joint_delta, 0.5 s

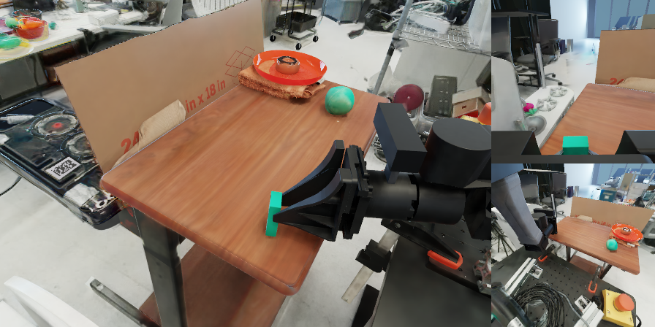R joints 27 134 52 76 1 1, 478 242 42, 89 44 -9, 44 -90 -1, 24. Camera 382 508 351, 39 -66 -64, -82 -56 7

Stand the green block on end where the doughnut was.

R502504505502497494476
